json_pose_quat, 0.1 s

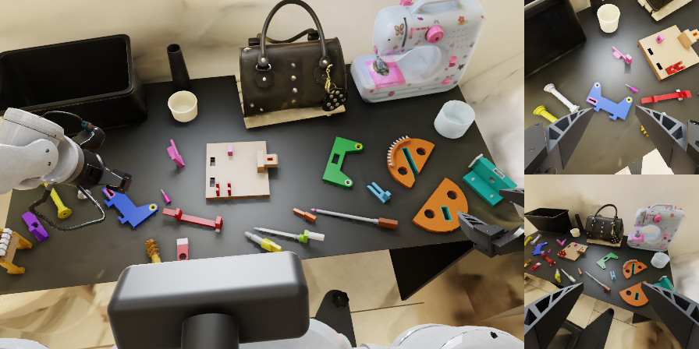R 254 -409 276, 75 31 -59, 37 -93 -2, 89. L 434 253 146, 34 -14 -93, -42 -91 -1, 76. Camera 0 -27 856, 51 -4 -86, -7 -100 0
{"right": {"position": [0.254, -0.409, 0.276], "rotation": [0.093, -0.876, -0.166, -0.443], "gripper": 0.089}, "left": {"position": [0.434, 0.253, 0.146], "rotation": [0.034, 0.960, -0.211, 0.183], "gripper": 0.076}}

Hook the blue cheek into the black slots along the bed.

{"left": {"position": [0.436, 0.235, 0.117], "rotation": [-0.033, 0.951, -0.293, 0.093], "gripper": 0.058}}
